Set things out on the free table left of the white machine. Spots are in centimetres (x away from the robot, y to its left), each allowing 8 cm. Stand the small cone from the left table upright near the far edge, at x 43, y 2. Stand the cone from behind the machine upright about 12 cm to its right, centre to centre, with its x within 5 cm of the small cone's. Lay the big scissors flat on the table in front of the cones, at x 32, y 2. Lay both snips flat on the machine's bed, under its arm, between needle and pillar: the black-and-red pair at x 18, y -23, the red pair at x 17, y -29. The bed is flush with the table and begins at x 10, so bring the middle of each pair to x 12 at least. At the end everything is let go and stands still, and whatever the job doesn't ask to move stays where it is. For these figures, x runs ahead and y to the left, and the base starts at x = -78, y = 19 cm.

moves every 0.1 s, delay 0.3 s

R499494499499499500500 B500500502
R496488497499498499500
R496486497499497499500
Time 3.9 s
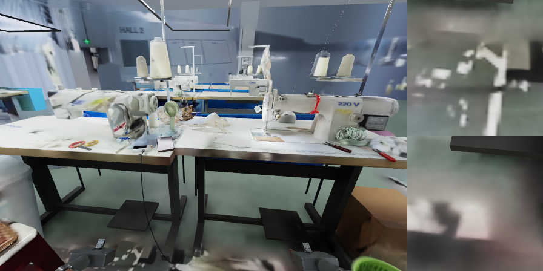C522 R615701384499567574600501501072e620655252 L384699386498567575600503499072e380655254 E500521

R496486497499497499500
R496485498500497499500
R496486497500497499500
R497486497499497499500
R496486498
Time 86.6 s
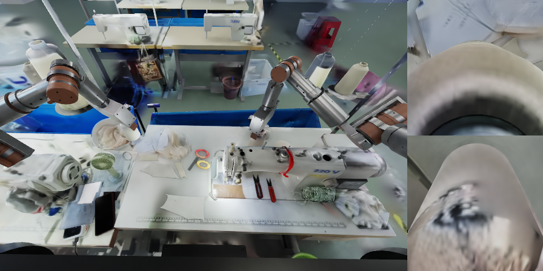C551 R560643369500600499562500579057e618595326 L426626366515596525586500449053e348584320 E500550

R493500501 L513504503500502500490
R493500501499499501490 L514504503500503500490
R493500501499498501490 L514503503
R493500501 L513503503499502500490
R493500501500498500490 L513504504500503500490
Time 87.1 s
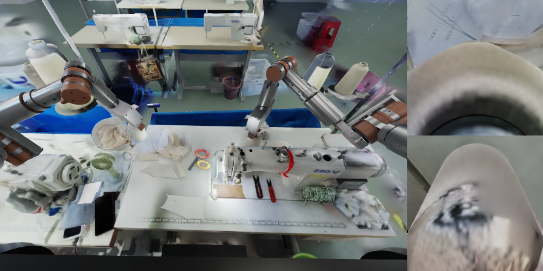C551 R557644370500600499560501580057e615594326 L433628368516596524584500445053e354585323 E500550

R493500501 L513504504500503500490
R493500502 L513503503
R493500502500498500490 L513503503500502500490
R493500501 L513503503500503500490
R493500501 L513503503
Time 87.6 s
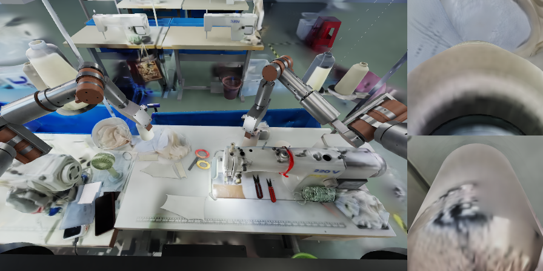C551 R553644371500600499558501582057e612593327 L440630369517596523581499442053e359585326 E500550

R493500501500498500490 L514503503500502500490
R493500501 L514504503500503500490
R493499501500498500490 L513504503
R493500501 L513503503500502501490
R493500502 L513503503500503500490
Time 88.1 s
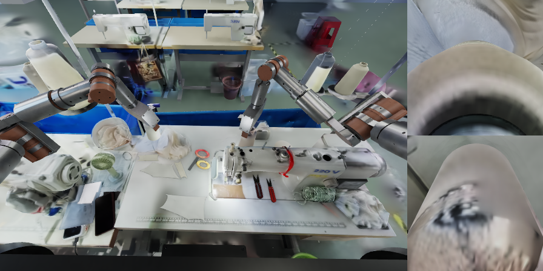C551 R550644372500600499555501583057e609592327 L447632371518596522579499438053e365585328 E500550

R493500502500498500490 L513503503
R493500501 L513504503500502500490
R493500501 L514504503500503501490e510494505
R493500501500498500490 L513503503e510494505
R493500501 L513502504500502500490
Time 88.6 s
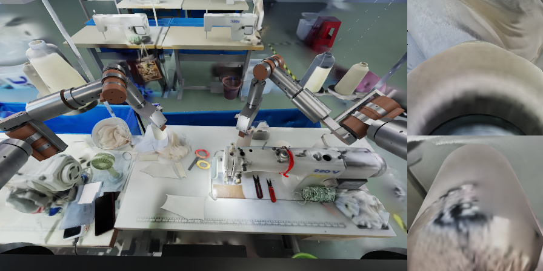C551 R547644373500600499553501585057e605591328 L454633373519596521577499436053e371585330 E500550

R493500501 L514503503500503500490
R492500501500498500490 L513503503
R493500501 L512503503500502500490
R494500501500499500490 L513504503500503500490
R493500501500498500490 L513504503
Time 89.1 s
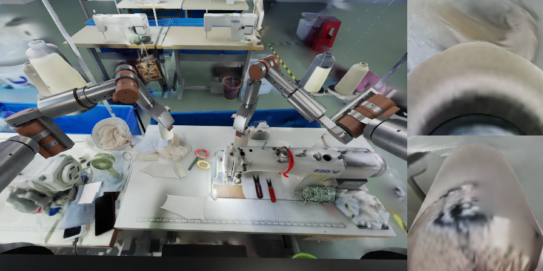C551 R543644374500600499550501586057e602590328 L461635374519596520574499433053e377584332 E500550

R493500501 L513504503500502500490
R493500501499498500490 L513503503500503500490
R493500501 L513503503
R492500502500499500490 L513504504500502500490
R493500501500498500490 L514504503500503500490
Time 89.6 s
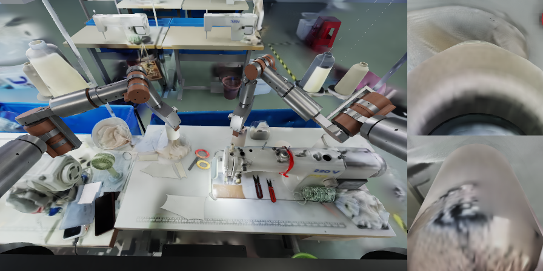C551 R540645375500600499548501588057e598589328 L467637376520596520571500430053e383584333 E500550

R493500501 L513503503
R493500501500499500490 L513504503500502500490
R493500501500498500490 L512505503500503500490
R493500501 L512505503
R493500501500499501490 L513506503500502500490
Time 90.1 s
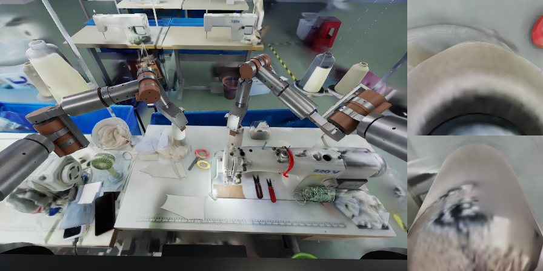C551 R536645376500600499546501589057e594587328 L474639378521596519569499427053e390583333 E500550

R492500501500498501490 L513506503500503500490e512495502
R493501501 L513505503e512494502
R493500501500498500490 L512505504500502501490
R493500501 L512505503
R493501501 L510506503500502500490
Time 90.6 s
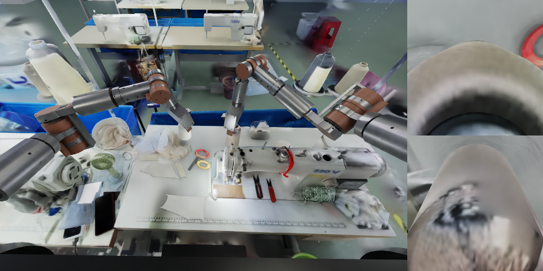C551 R533645377500600499543501590057e591586328 L481643380521596518566499425053e396583333 E500550

R493502501500498500490 L510508503500503500490
R493502501 L510509503
R493501501500498500490 L511509503500502500490
R493501501 L511509503
R493502500 L510509503500502500490
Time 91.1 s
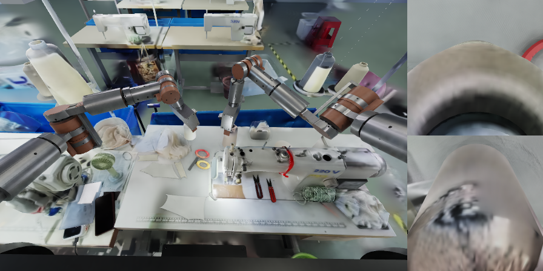C551 R530646378500600499540501591057e587584328 L487646382522596517563500422053e402582333 E500550

R493502501500498500490 L511509503500503500490
R494501501 L510508502
R495502500 L508510502500502500490
R495505500 L507512502
R495505500499499500490 L507512502
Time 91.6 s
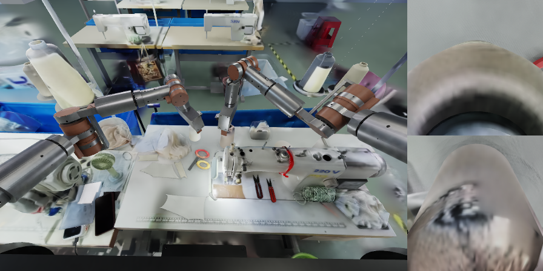C551 R526647379500600499538500593057e583583327 L492650384523596517560500420053e409583332 E500550

R496505500 L508512502500502500490
R496505500500498500490 L507512502
R496505500 L507511501500502500490
R497505500 L504512500
R499506499 L502513500
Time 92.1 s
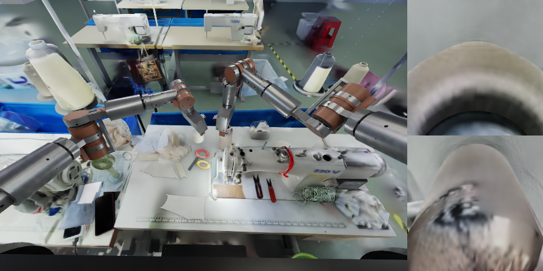C551 R525650379501600499536501593057e580582327 L496657385523596516558500419053e414585330 E500550

R500506499 L500510500
R500505499 L500506499
R499503499500500500517 L500503500500500500520
R499501499500500500517 L500501500500500500520
R499500499500500500510 L500500500500500500513
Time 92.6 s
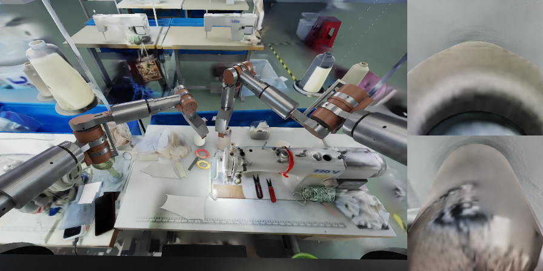C551 R524652379501600499536500593057e579582326 L497662385524596515557499418053e417587329 E500550

hold
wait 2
R500494500 L500494500
R501488499 L499487500
R501486500 L500485500e497488505
R501486501 L499486500e498488505
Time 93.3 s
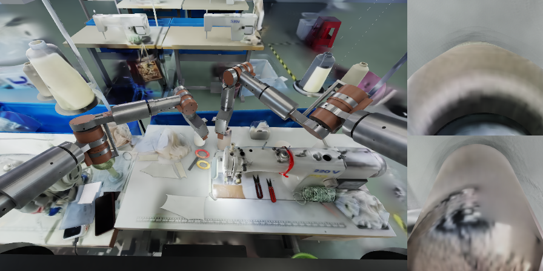C551 R524652379501600499535500594074e579582326 L497662385523596515557499418073e417587329 E500550

R501486500 L499485501
R501485500 L499485500
R500485500 L500485500
R500486501 L499487500
R503487500 L498487499
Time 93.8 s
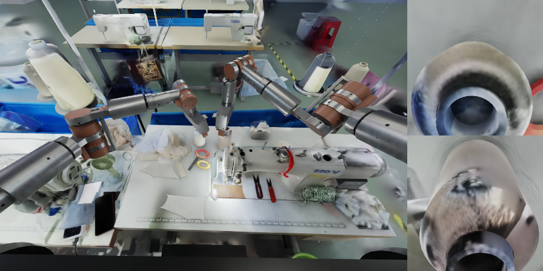C551 R524645379501600500535500594074e581580327 L498654384523596515556500417073e415583331 E500550

R505487499 L496487498
R505487499e503501501 L495486498
R505487499e503501501 L495487498
R505487498 L496486497
R505487498 L496487497
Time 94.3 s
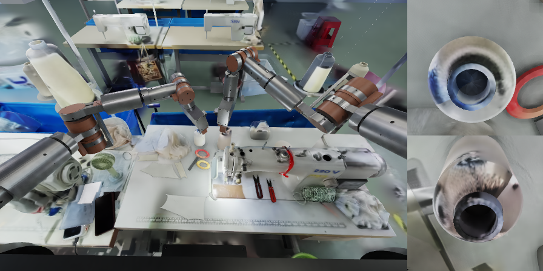C551 R525637378501600500535500594074e582578329 L496648383523596515556500417073e412580333 E500550

R505488499 L496487498
R504490499 L496489498
R504491499 L497491498
R502495500 L498495499
L499498500
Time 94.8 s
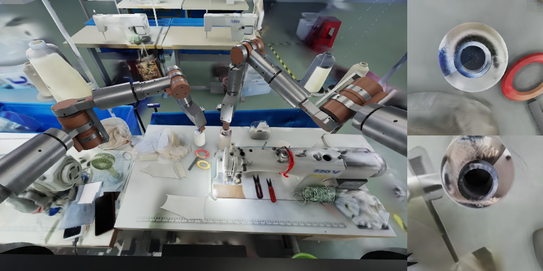C551 R528632377501600500535500594074e584578329 L494641382523596516556500417073e409577334 E500550

hold
hold
hold
hold
hold
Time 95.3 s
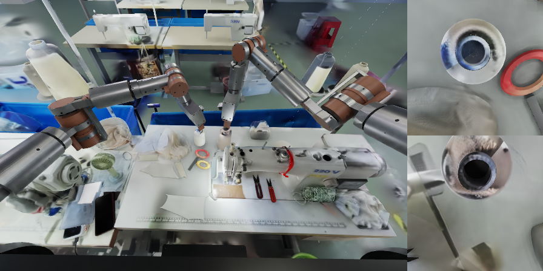C551 R529630377501600500535500594074e585577330 L493640382523596516556500417073e408576334 E500550

hold
hold
hold
hold
hold
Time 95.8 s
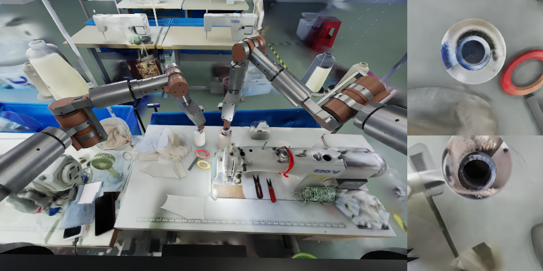C551 R529630377501600500535500594074e585577330 L493640382523596516556500417073e408576334 E500550

hold
hold
hold
hold
hold
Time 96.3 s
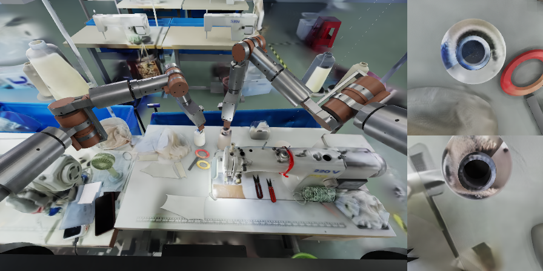C551 R529630377501600500535500594074e585577330 L493640382523596516556500417073e408576334 E500550

done
